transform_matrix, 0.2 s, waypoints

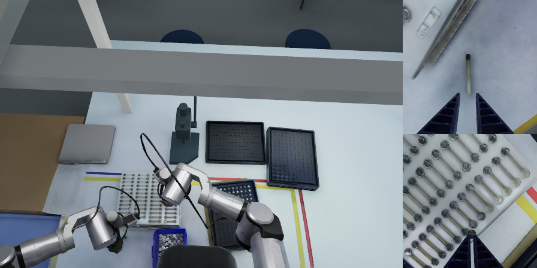R 403 74 97, 15 17 -97, 74 -67 0, 6. L 228 298 49, 0 0 -100, -78 -63 0, 21. Camera 80 -24 1280, 46 0 -89, 4 -100 2
right matrix: 0.654 0.740 0.153 0.403 0.721 -0.672 0.169 0.074 0.228 0.000 -0.974 0.097; gripper: 0.006
left matrix: 0.631 -0.776 0.002 0.228 -0.776 -0.631 0.002 0.298 0.000 -0.003 -1.000 0.049; gripper: 0.021

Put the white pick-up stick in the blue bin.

right matrix: 0.652 0.741 0.158 0.407 0.724 -0.671 0.161 0.074 0.225 0.010 -0.974 0.096; gripper: 0.000
left matrix: 0.630 -0.776 0.004 0.228 -0.776 -0.630 0.002 0.298 0.001 -0.005 -1.000 0.049; gripper: 0.022
